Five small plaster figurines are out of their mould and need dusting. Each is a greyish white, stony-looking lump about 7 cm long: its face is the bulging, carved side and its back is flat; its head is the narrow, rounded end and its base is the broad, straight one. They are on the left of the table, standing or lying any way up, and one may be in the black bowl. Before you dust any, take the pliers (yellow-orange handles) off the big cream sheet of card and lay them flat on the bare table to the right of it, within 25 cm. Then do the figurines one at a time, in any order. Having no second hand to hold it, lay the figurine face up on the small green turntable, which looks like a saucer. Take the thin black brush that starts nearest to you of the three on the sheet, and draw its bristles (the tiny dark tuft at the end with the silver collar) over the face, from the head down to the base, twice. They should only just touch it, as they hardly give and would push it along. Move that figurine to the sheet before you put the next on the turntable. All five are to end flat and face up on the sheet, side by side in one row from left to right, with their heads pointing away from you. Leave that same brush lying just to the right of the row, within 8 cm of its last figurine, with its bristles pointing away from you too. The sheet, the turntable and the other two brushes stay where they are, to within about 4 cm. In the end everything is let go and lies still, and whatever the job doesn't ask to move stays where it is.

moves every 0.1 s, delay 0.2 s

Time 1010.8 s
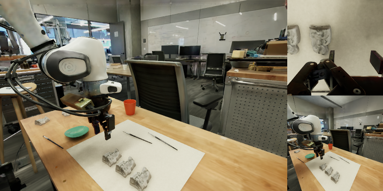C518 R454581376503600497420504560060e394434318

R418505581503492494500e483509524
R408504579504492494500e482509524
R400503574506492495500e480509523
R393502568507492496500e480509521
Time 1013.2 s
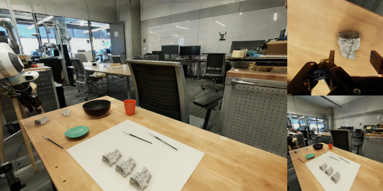C518 R354579428511598518407504537060e374439333

hold
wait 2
R503514502500501502513
R504529505501501503513
R504536506501501504510
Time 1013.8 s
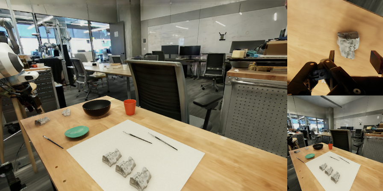C518 R354579428511598518407504538063e374440334

R505540507
R504537509
R502530510
R501523509
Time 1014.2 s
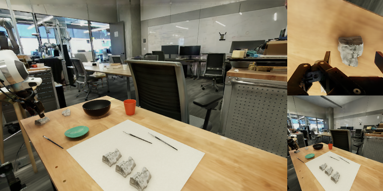C518 R355589429508598518408500538073e376444339

R500516508
R499511506
R500506505
R500504504
